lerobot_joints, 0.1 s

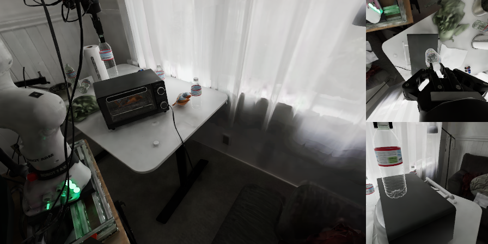R joints 44 0 7 -104 -2 102 61, 355 424 422, -2 -3 -100, 15 99 -4, 27. Camera 145 -581 632, 42 66 -63, 81 -58 -6
{"j1.pos": 44.2, "j2.pos": 0.0, "j3.pos": 6.8, "j4.pos": -104.2, "j5.pos": -2.0, "j6.pos": 102.0, "j7.pos": 61.1, "grip.pos": 31}

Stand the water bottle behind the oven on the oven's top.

{"j1.pos": 43.7, "j2.pos": -4.6, "j3.pos": 6.3, "j4.pos": -110.2, "j5.pos": -1.3, "j6.pos": 106.1, "j7.pos": 59.1, "grip.pos": 0}
